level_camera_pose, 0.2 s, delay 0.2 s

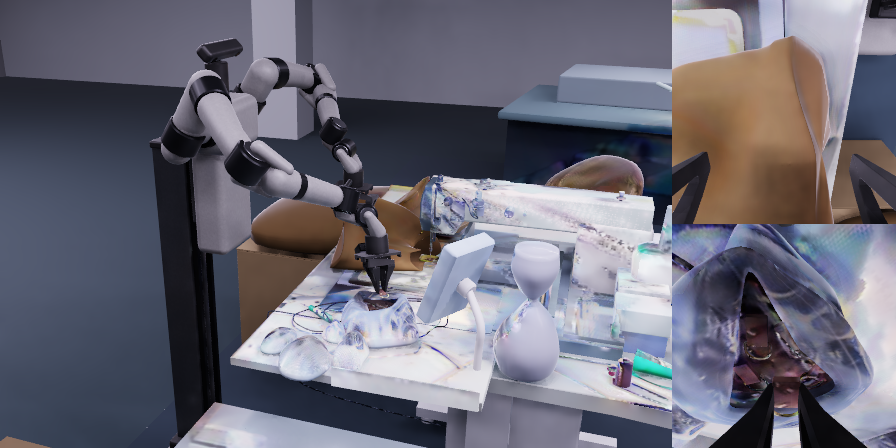R 111 764 1624, 9 97 -24, 94 0 35, 15. L 46 681 1937, -3 100 0, -94 -2 33, 89. Camera 843, 0 34 94, 100 0 0
R528691656509597476594500535015 L511670734497600500406498533089

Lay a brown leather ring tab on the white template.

R528689656509596475594500534011
